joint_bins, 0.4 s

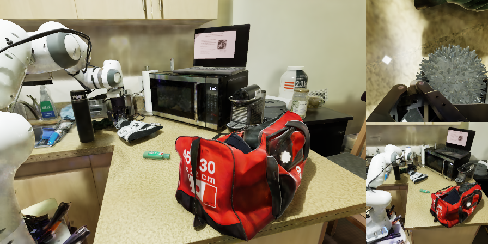R joints 51 49 -9 -71 7 120 123, 539 526 41, 0 -1 -100, 99 16 0, 56. Camera 89 -506 427, 62 70 -34, 74 -67 -3

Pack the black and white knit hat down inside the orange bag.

127 102 124 118 126 111 123 49
